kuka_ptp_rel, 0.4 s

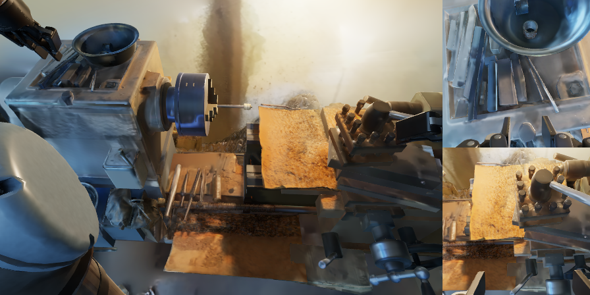R joints -73 -54 -111 -76 81 17, 383 -315 435, 50 -2 -87, -3 -100 0, 88. L joints -56 -102 -72 -78 79 41, 649 459 417, 36 1 -93, -15 -99 -7, 36. Camera 89 -4 758, 63 5 -77, 6 -100 -2

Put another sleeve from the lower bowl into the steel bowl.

L: PTP_REL {A1 8.77, A2 5.11, A3 -13.72, A4 3.45, A5 -0.52, A6 18.61}
L: GRIP(35.9)
